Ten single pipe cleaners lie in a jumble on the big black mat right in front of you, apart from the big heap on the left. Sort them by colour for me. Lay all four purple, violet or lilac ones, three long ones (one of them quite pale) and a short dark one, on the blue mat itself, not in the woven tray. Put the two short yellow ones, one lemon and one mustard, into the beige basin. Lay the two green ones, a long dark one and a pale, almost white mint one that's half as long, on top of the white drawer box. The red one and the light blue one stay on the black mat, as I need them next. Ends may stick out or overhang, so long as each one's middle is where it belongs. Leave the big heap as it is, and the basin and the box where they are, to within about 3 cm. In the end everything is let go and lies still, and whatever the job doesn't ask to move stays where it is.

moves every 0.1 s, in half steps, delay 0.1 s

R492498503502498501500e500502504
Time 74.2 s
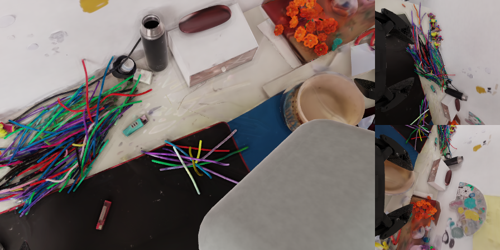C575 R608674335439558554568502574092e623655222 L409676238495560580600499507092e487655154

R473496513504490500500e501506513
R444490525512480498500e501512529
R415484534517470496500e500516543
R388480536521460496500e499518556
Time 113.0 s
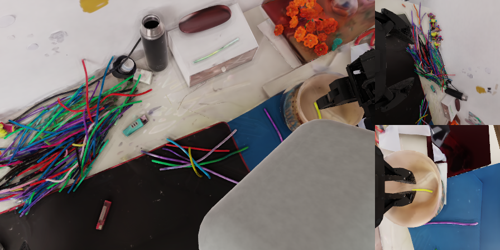C575 R604708321501600503402501479018e657595283 L409676238495560580600499507092e487655154

R490360509507496505500e525480445
R491402507507496505500e517490459
R494456509e507498483
R495488507
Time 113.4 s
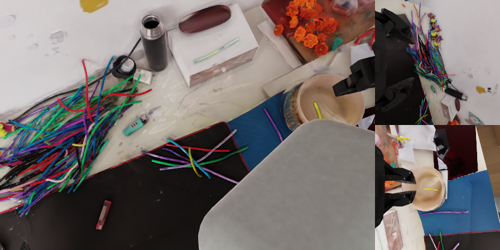C575 R602688322499600505402500478018e660592276 L409676238495560580600499507092e487655154

hold
hold
hold
R495500502e498502504
R477506508e492504519
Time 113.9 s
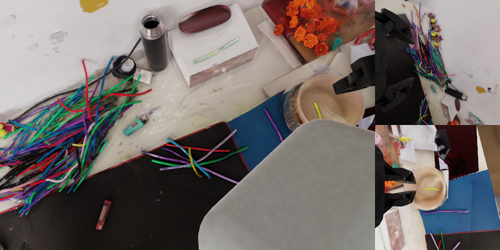C575 R602688322499600506402500478018e660592277 L409676238495560580600499507092e487655154

R453514515501500503500e484510539
R432524520e475514557
R414532519499498502500e462520573
R395538513e449526583
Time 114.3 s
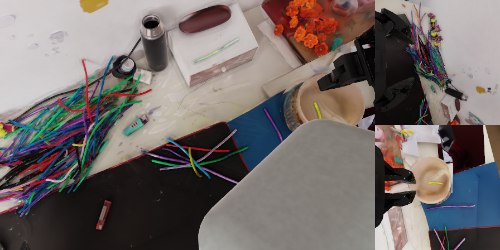C575 R589692326498600507402499478018e654595286 L409676238495560580600499507092e487655154

R380542507498500504500e436532588
R368548496e422538589
R362548483496500500500e410542588
R357550465e395546582
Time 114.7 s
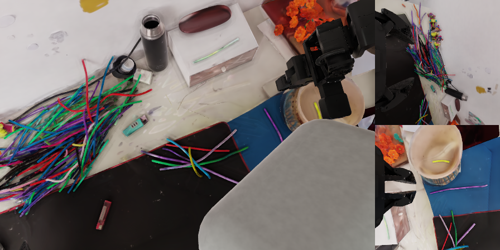C575 R563701327496600506402497479018e640602303 L409676238495560580600499507092e487655154

R357552448496498500500e386548572
R361550432494498500500e381550559
R371544419494500498500e375550546
R378540411495500496500e374548533
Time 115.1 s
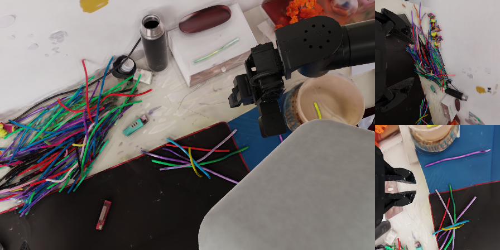C575 R535710316496600504402497480018e617611316 L409676238495560580600499507092e487655154

R391534402495500496500e378546519
R406528403494500498500e387542508
R422522405e399534500
R437516416497500497500e410530493
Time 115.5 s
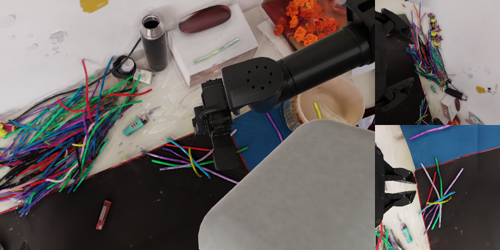C575 R515715298498600501402498481018e595619319 L409676238495560580600499507092e487655154

R452512426e425526489
R464508444e444518490
R481506466e466510493
R493504486e484506496
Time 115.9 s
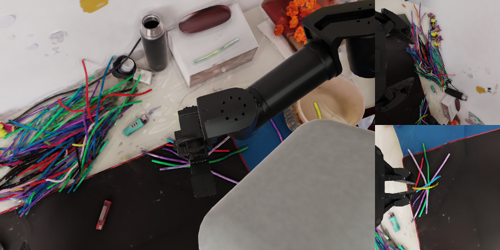C575 R507716287499600500402499480018e583623318 L409676238495560580600499507092e487655154

R499504497
hold
hold
hold
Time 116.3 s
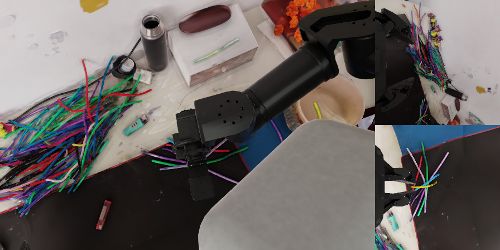C575 R507717286499600500402499481018e582623318 L409676238495560580600499507092e487655154

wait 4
R501512498499500497500
R501524498499498497500
R502530496500496500500
R503524497
R503516497
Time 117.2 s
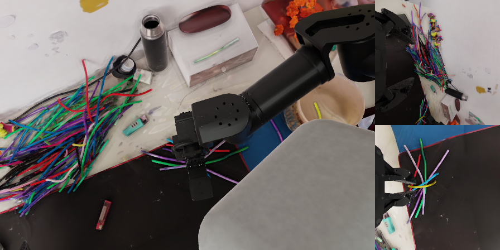C575 R507722286500600500402500480018e581625317 L409676238495560580600499507092e487655154

R501512498
R498506499500498500495
R500502500500498500495
R500500500500498500494
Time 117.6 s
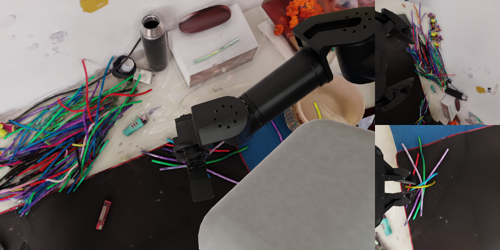C575 R507723286500600500402500479015e581626316 L409676238495560580600499507092e487655154

R500500500500500500495
R499500502500500500495
R499500502500500500495
R500500500500500500495
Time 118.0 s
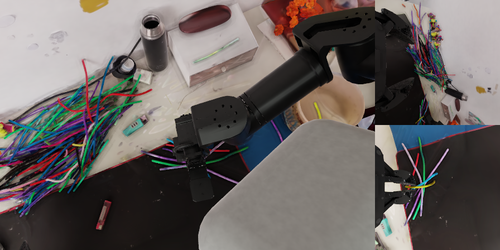C575 R507723286500600500402500479008e581626316 L409676238495560580600499507092e487655154

R498500499500500500495
R500500500500500500495
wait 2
R500492500500500500507
R500486500
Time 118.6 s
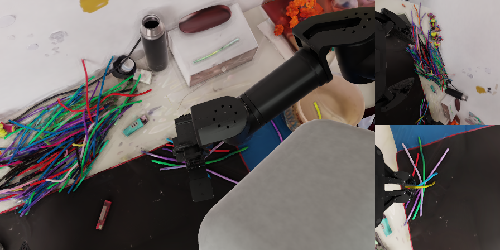C575 R507723285500600500402500479005e581625317 L409676238495560580600499507092e487655154

R499476502
R498470504
R498474504
R498474504
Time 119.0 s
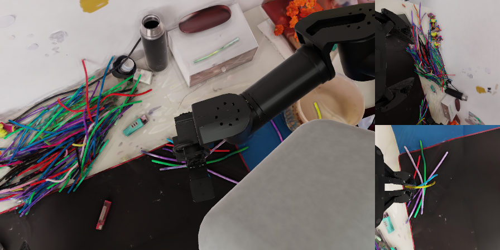C575 R507718285500600500402500479005e581624317 L409676238495560580600499507092e487655154

R499472502
R497468501
R499470502
R498482504
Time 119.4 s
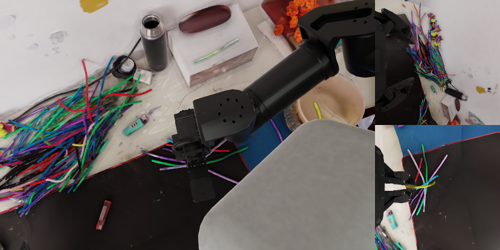C575 R507713285500600499402500479005e582622318 L409676238495560580600499507092e487655154

R498492504
hold
hold
R506498507e506498500
R518500518499502497500e523496503
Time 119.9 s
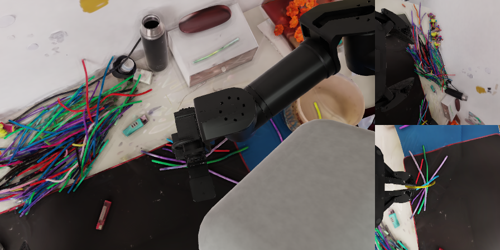C575 R508712286500600500402500479005e584621319 L409676238495560580600499507092e487655154

R537500537495502496500e543494505
R558500554493504495500e567490506
R576500568492508493500e585486502
R593496573490508494500e598482497
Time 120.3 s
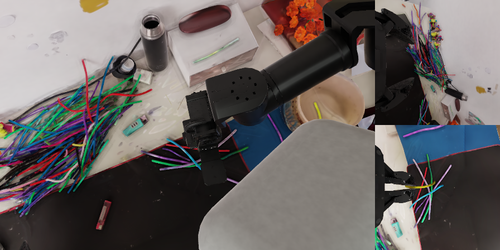C575 R518712295504600495402503480005e596618319 L409676238495560580600499507092e487655154

R610488580488510493500e612476490
R626482582487512495500e619472479
R635474577488512497500e623466468
R645466568490512498500e621462457
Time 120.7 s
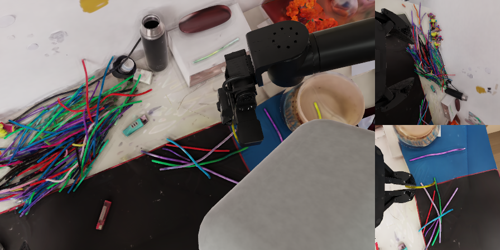C575 R543708310507599485401505485005e618613315 L409676238495560580600499507092e487655154

R650456557491510501500e617458446
R651450549493510501500e610454437
R646446538495510502500e597454432
R639444524495508502500e585454429
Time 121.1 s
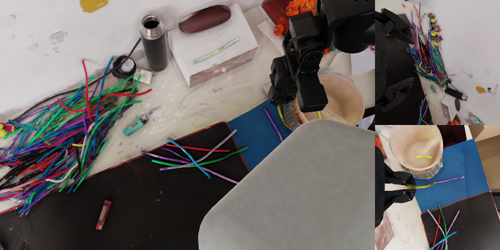C575 R573698319505598479401503490005e639604304 L409676238495560580600499507092e487655154

R628444515497508503500e572456430
R611448509501508503500e557460435
R589454504501506503500e545468443
R563464500e530476458
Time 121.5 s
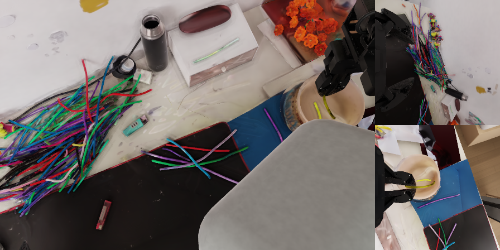C575 R596688320502597477400500494005e651597292 L409676238495560580600499507092e487655154

R539480501e517486474
R516492502e507492488
R504500500
R503500499
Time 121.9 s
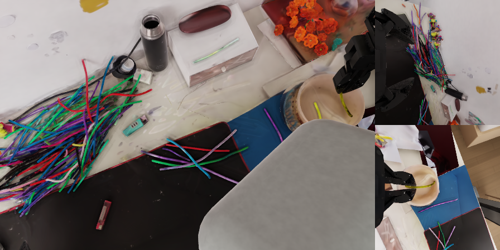C575 R600685321501597477400500495005e654595288 L409676238495560580600499507092e487655154

hold
hold
R501520503e498504504
R500568511500502500500e487516521
R500622511e475534535
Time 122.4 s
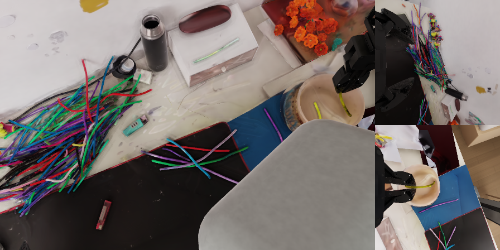C575 R600690322500598478400499495005e653597290 L409676238495560580600499507092e487655154

R506654500e466548540
R511648489e469552533
R511602485e480540518
R506546490e491518507
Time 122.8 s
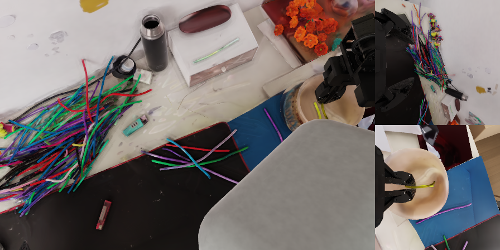C575 R601717322501597477400500495005e648604296 L409676238495560580600499507092e487655154

R501512498
hold
hold
hold
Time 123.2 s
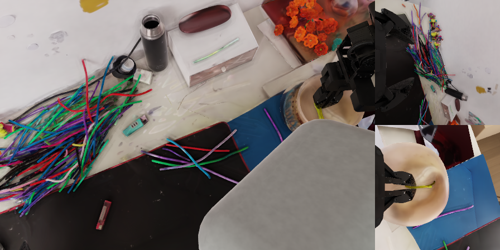C575 R601718321501597477400500496005e647605296 L409676238495560580600499507092e487655154

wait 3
R500500500502498501514
R500500500502498501513
R501500498500500500511
hold
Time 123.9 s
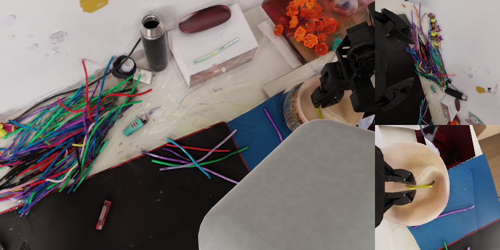C575 R601718322501597478400500495017e647605296 L409676238495560580600499507092e487655154

hold
hold
hold
R499484502e503494497
R497442507e512478492
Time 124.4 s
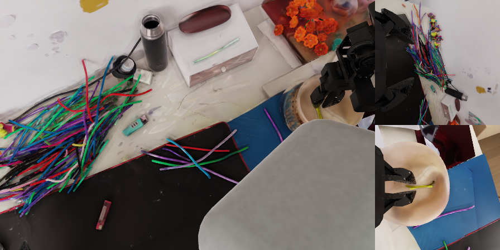C575 R601718321501597477400500495018e648604296 L409676238495560580600499507092e487655154

R493390512500502500500e521462480
R493358512e530454469
R496354505e530456463
R498372499503496503500e526466463
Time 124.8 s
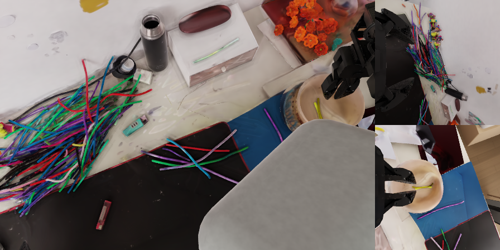C575 R601693322502597476400501497018e652598291 L409676238495560580600499507092e487655154

R497416497503496503500e517480474
R497464501e507492488
R497492501
hold
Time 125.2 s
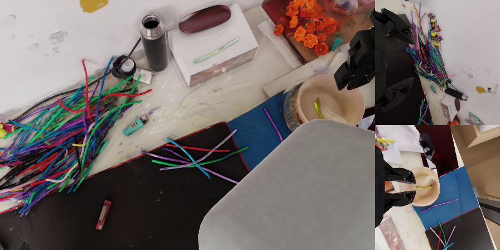C575 R601682322501597477400500495018e655594288 L409676238495560580600499507092e487655154

hold
hold
R496502500e498502504
R485510505500494500500e489508515
R470522509501488498500e478516532
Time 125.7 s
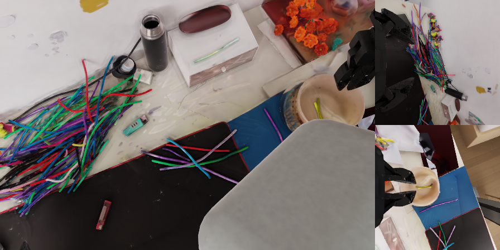C575 R600683322502597477400500494018e653595290 L409676238495560580600499507092e487655154

R453534515501482498500e466524547
R437546516501480498500e454532559
R423556514501476498500e441540565
R408562508501472498500e427546567
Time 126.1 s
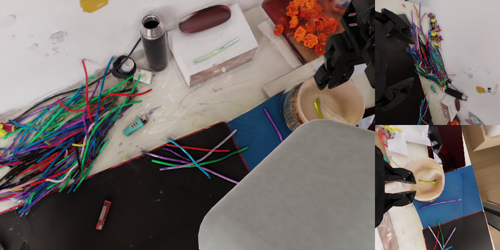C575 R589691325506598479402502480018e644601300 L409676238495560580600499507092e487655154

R393566502503468499500e414552568
R379568494503466499500e401556563
R367570482502464501500e389558556
R358568472504464502500e380560546
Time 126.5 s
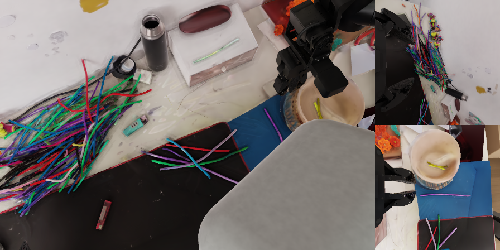C575 R565705325511598484410503457018e625611312 L409676238495560580600499507092e487655154

R352564459505464504500e376558534
R348560444506462507500e372556521
R348552434506464507500e371552508
R352544422505466509500e374548496
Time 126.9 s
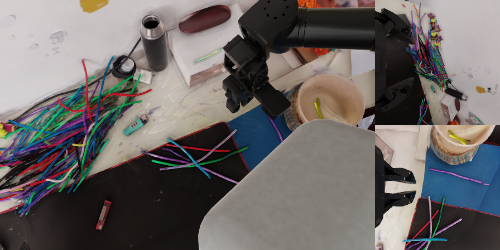C575 R534716316511599492424503435018e601622317 L409676238495560580600499507092e487655154

R360534419504468510500e383542485
R372526415504470510500e391536477
R383518417504474510500e401528473
R400512422503478508500e414522472
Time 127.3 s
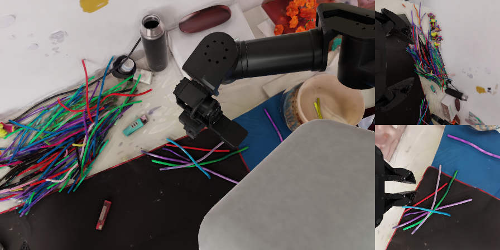C575 R508722300504600498439501420018e579629314 L409676238495560580600499507092e487655154

R421508435503484508500e431518472
R442506451502488505500e453512478
R468504467501492503500e473508487
R486502486e490504494
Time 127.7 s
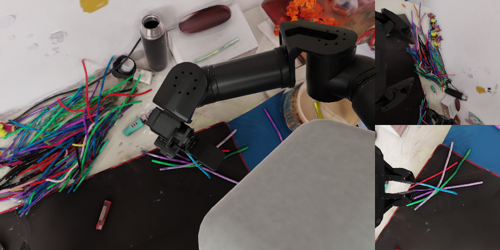C575 R495722290500600500447500415018e568632310 L409676238495560580600499507092e487655154

R500502496
hold
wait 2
R502510496500500500496
R504518495
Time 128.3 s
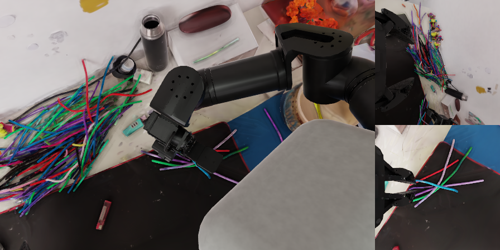C575 R495723290500600501447501415017e567633309 L409676238495560580600499507092e487655154

R504524495
R501528498
R500522500
R501514498
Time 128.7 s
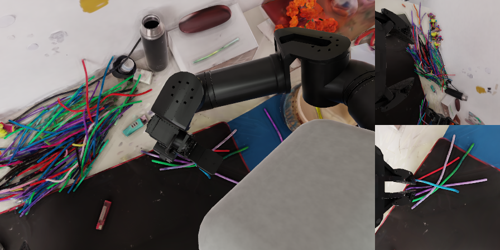C575 R495728290500600501447501415015e567634308 L409676238495560580600499507092e487655154

R501508498498500499495
R499504497498500499495
R501502498500500500495
R501500498500500500495
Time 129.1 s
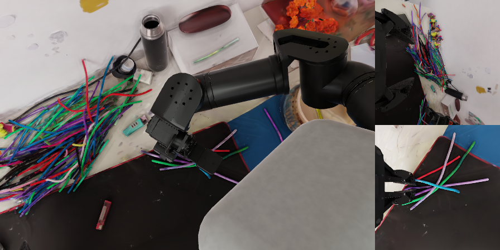C575 R495728290500600500447500415010e566634308 L409676238495560580600499507092e487655154

R501500498500500500495
R500502500500500500495
R500502500500500500496
hold
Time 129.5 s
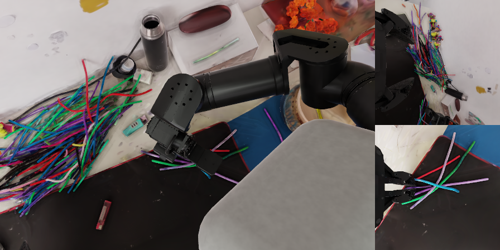C575 R495728289500600500447500415005e566634308 L409676238495560580600499507092e487655154

hold
R502494501500500500507
R500486500
R500476500
R496468500
R495466502
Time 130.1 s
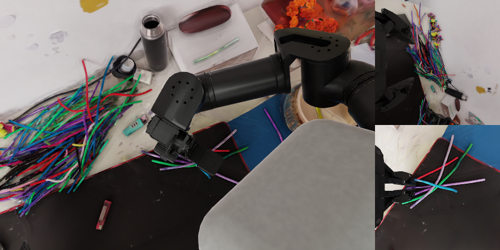C575 R496725289501600500447500415005e567633309 L409676238495560580600499507092e487655154

R495464502
R497470503
R495470502
R497468503
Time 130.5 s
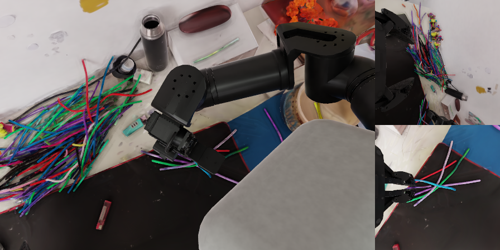C575 R496720289501600500447500415005e568632310 L409676238495560580600499507092e487655154

R494466504
R496466505
R495464502
R495464502
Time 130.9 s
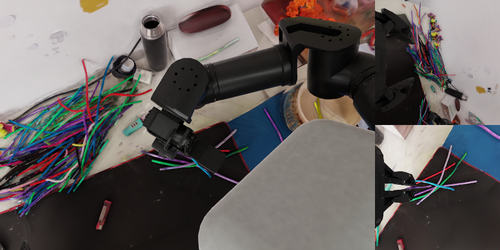C575 R496714289501600500447500415005e569630312 L409676238495560580600499507092e487655154

R495466502
R497478503
R497488501
R497494501
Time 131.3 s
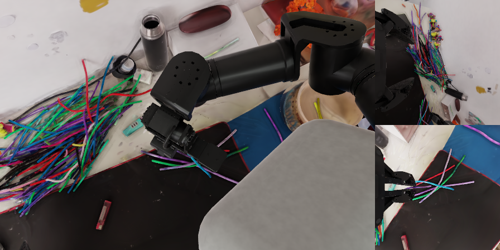C575 R496710289501600500447500415005e569628313 L409676238495560580600499507092e487655154

R497496501
R497496501
R497496501
R497496501
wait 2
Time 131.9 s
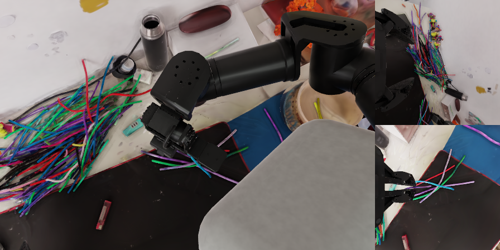C575 R496709289500600500447500415005e569628313 L409676238495560580600499507092e487655154

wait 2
R506502502e506500502
R520510510e522502505
R540518523502504501500e542504508
R563528530e564504513
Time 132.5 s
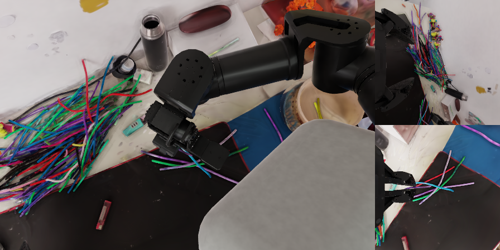C575 R499711292500600501446500416005e575628314 L409676238495560580600499507092e487655154

R582534531502506501500e582504512
R604538532502506501500e599500510
R620538528500506500500e612496505
R633534524501506498500e623490496
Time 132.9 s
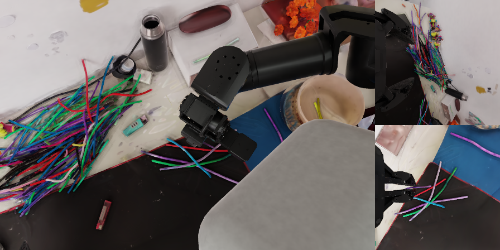C575 R518717299498600502443501418005e593627315 L409676238495560580600499507092e487655154

R641528514501506498500e629484486
R649522500500506500500e635474475
R652514489e635464465
R648506476501504498500e628456455
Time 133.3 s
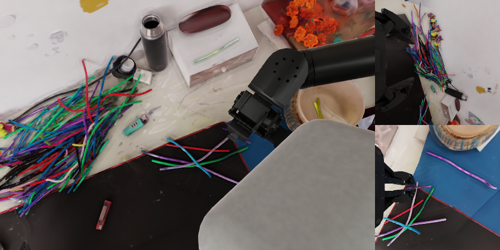C575 R547721302498600503439501420005e619622311 L409676238495560580600499507092e487655154

R642496465498506499500e621450446
R634486453e614442437
R622478450498504499500e602438431
R605474444e584436431
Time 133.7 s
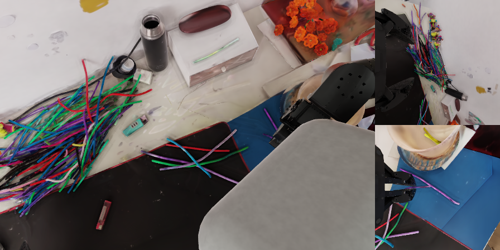C575 R573719295498600504437501423005e641611300 L409676238495560580600499507092e487655154

R588470443498504499500e571436432
R572470445e557440435
R556470452497504501500e546444441
R542474461e533452451
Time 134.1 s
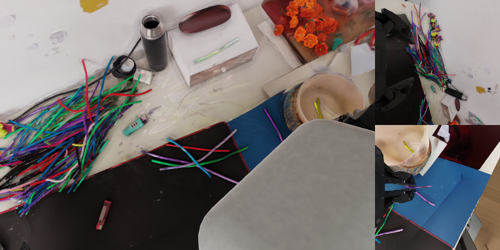C575 R588712285497600503435500424005e654600288 L409676238495560580600499507092e487655154

R532480470e522466462
R516488481e512480477
R507496492e504492491
hold
